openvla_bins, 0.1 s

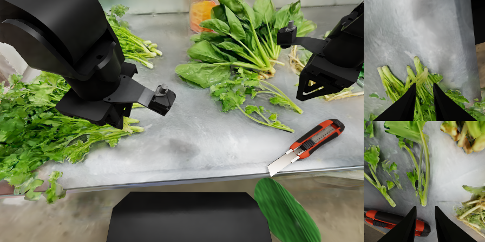R 262 -62 344, 0 50 86, 63 -67 39, 26. L -112 -4 295, 0 50 86, -30 82 -48, 24. Base. Camera 318, 0 -50 -86

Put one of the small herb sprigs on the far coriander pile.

128 128 128 128 128 128 67 128 129 128 128 128 128 66 128 128 128
